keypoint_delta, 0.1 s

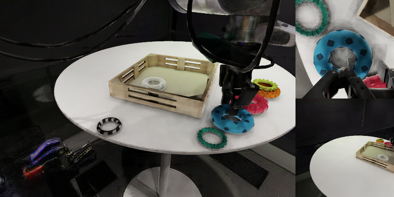R 206 263 385, -1 100 -1, -5 1 100, 42. Camera 288, -1 52 85, 100 2 0

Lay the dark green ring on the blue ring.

R486456479501501507502501496
